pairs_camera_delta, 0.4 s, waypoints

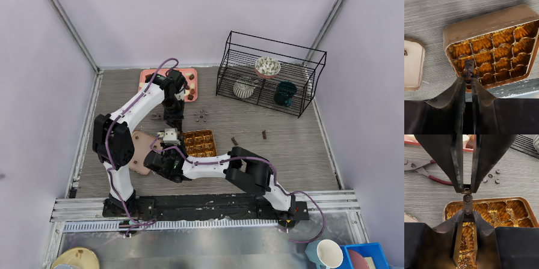R -93 16 925, 10 -79 61, 98 -3 -20, 14. L -98 -33 921, 18 41 89, 98 -2 -19, 12. Camera 939, -1 -45 -89

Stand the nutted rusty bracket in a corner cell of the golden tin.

R: position x=+0 y=+0 z=+0 rotation rx=-0.1 ry=+0.1 rz=+0.0 grip=-14 | L: position x=+1 y=+1 z=+6 rotation rx=+0.0 ry=-0.1 rz=-0.3 grip=-12
